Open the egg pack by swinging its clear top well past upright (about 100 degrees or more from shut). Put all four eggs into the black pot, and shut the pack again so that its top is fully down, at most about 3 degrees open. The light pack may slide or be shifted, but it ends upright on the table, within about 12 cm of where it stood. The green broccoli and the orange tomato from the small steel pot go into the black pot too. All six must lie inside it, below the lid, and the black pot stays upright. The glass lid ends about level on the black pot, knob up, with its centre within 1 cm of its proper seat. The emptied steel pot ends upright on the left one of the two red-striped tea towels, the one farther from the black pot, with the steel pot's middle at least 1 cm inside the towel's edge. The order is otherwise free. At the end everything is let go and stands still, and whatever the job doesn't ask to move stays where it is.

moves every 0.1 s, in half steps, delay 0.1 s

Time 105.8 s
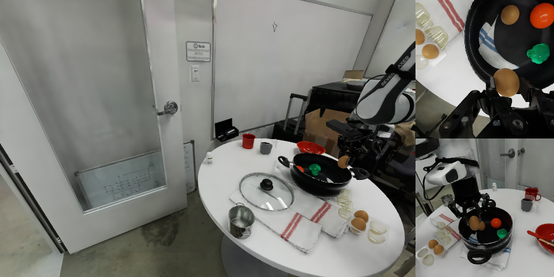C526 R653605409501600502494498600039e662448343

R497564564495488502490
R496584542492492503490
R490596524492494503490
R485600511493496506490
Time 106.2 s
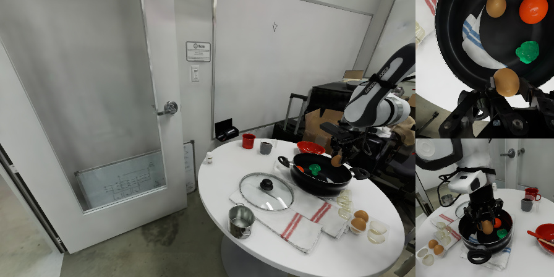C526 R655614417503600502490498600039e661457350

R483596504495496507490
R483584504497498507490
R483568504497498507490
R483554504497500507490
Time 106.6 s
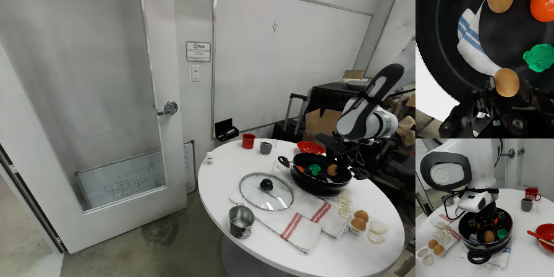C526 R655627417503600500489500599039e660467356

R483542504499500508490
R483534504499500508490
R483528499499498508490
R483522499500498506490
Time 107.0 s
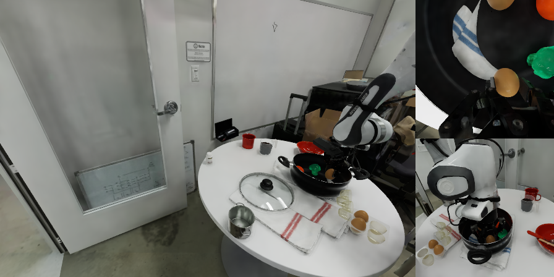C526 R655632418503600500490500599039e659472358

R484520497500500506490
R484522497499500508490
R484522496499500508490
R484520496499500508490
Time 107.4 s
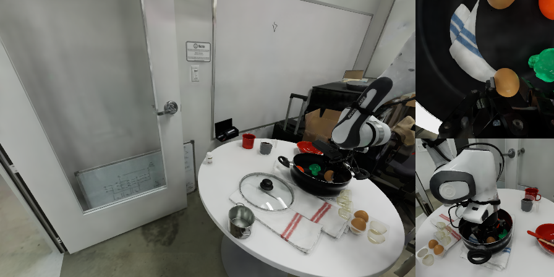C526 R654635418503600500489500599039e659474359

R486514496499500508490
R486508496498500506490
R486504498497500507490
R486502496497498507490
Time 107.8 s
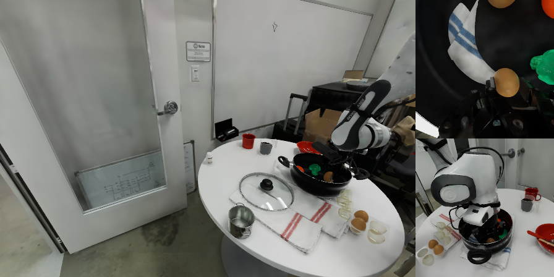C526 R654636418503600500490500599039e659475359

R487504495497500507514
R490504494498500506513
R493502495498500504513
R494502498499498502506
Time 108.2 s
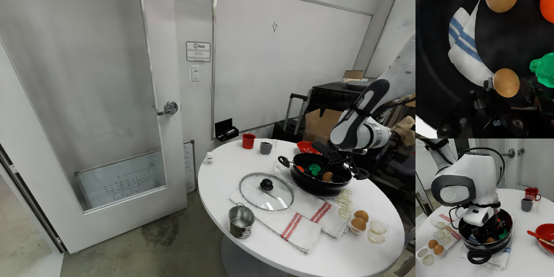C526 R653636418500600500490500599052e660476360

hold
hold
hold
hold
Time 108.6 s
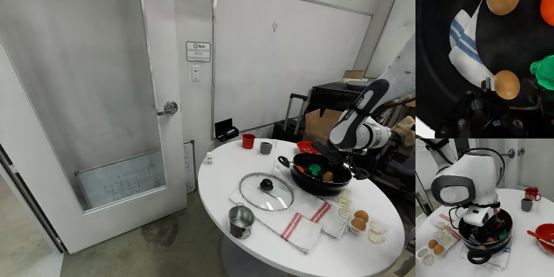C526 R653636418500600500489500599052e660475360

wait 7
R501474498
R501448498
R502408496
R504376486
R505364448496506498500
R505364411496512498500
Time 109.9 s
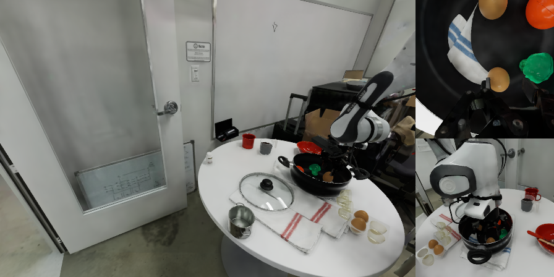C526 R652626420499600501489499599052e661468356

R505398380495518496500
R505432365495522496500
R507458370497524497500
R510472378502524496500
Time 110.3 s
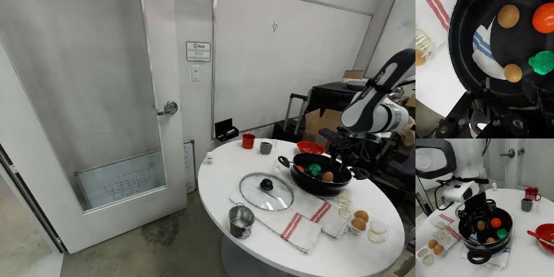C526 R650616405499600498497502600051e660456349

R509478386503524497500
R504478391503524497500
R500476392503524499500
R499474393503524499500
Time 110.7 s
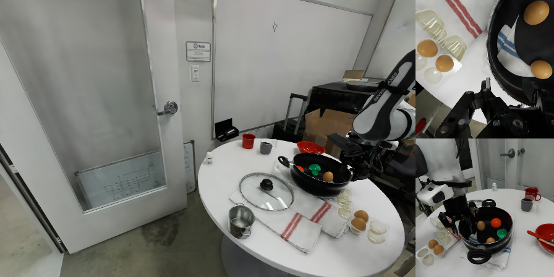C526 R651616390500600498507502600051e659452344

R500474396503522499500
R502478397504524500500
R500482396504524500500
R502486401504524500500
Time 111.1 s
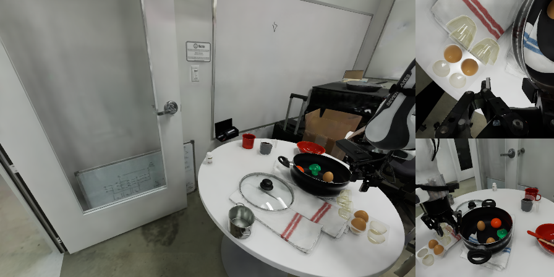C526 R649616375500600498517502599051e659450342

R505502420503520499500
R507514442503516499500
R508524460504514500500
R510530472504512500500
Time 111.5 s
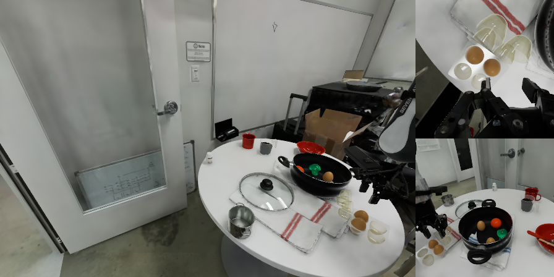C526 R649618364500600498523502597051e659451344

R510530476503510499500
R509526480503508499500
R503516488503506499500
R498514495504506500500
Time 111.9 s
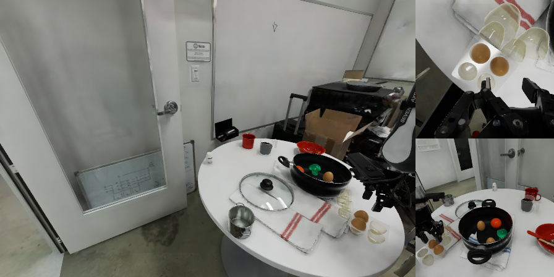C526 R650622361500600498526502597051e660455348

R496514500504506502500
R497516503
R499518502
R501516503
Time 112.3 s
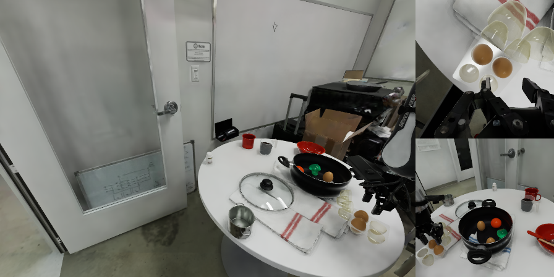C526 R650625360500600498527502596051e660458350

R498512504
R498506504
R497502503
R497498503
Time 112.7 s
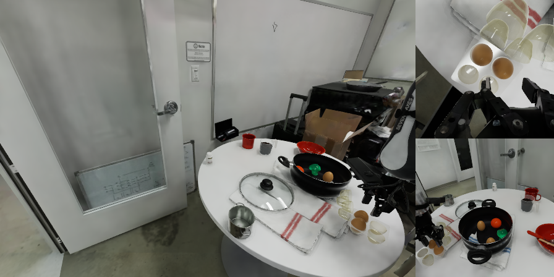C526 R650626360500600498528502596051e660460352

R497498503
R498498504
hold
hold
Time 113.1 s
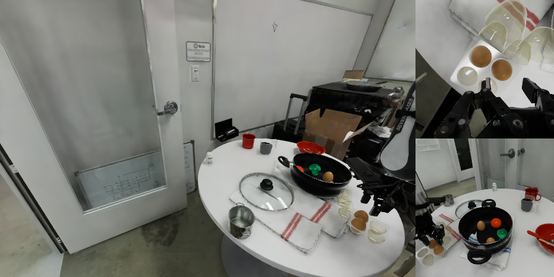C526 R649626361499600499528501596051e660460352

R502498496
R502496494
R502496496
R501496498
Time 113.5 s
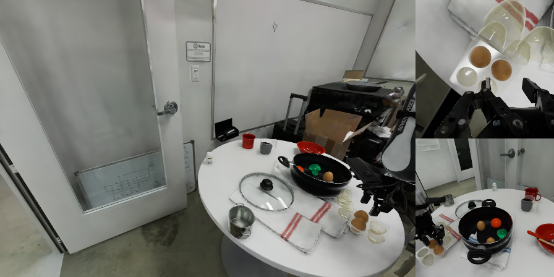C526 R650626361499600500528500596051e661460352

hold
hold
hold
hold
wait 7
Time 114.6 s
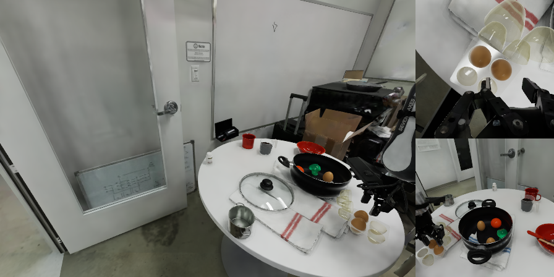C526 R650626361499600500528500596051e661460352

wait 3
R499518497
R498532499
R498542499
R497550501
R498552506
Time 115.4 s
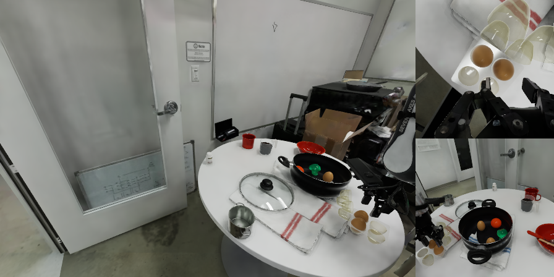C526 R649628360499600499528501596051e660462353

R499550508
R501542509
R502538510
R502538512
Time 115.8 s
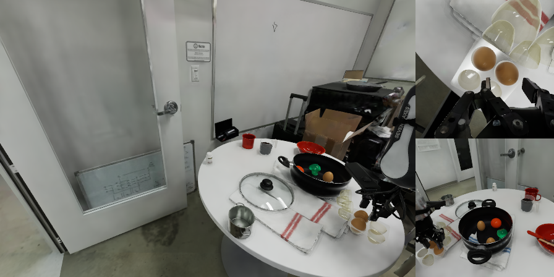C526 R649631359500600499527501596051e660466355

R504538512
R504538510
R504532510
R504528510
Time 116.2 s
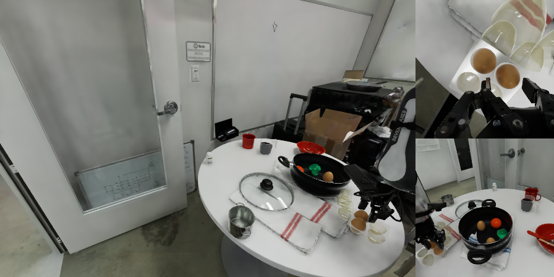C526 R649633359499600499528501596051e659468356

R504524510
R504522510
R505520509
R505520509
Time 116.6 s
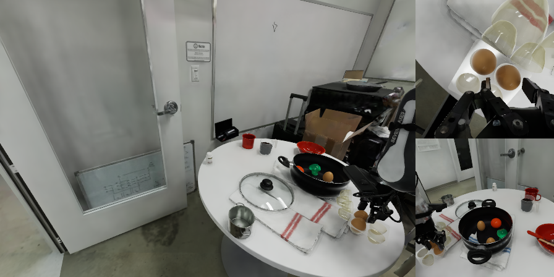C526 R649634360499600499528501596051e659469357

R506520507501500498460
R504516506501500498460
R502510505501500498460
R499502502500498500462
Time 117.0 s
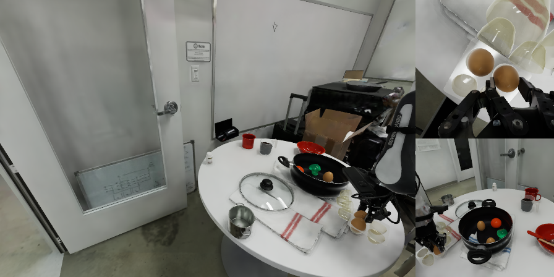C526 R649636360500600499528501596038e659471358

R499502502500498500463
R499502502500498500463
R499502502500500500463
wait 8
R500482500
R500460500
R500436500
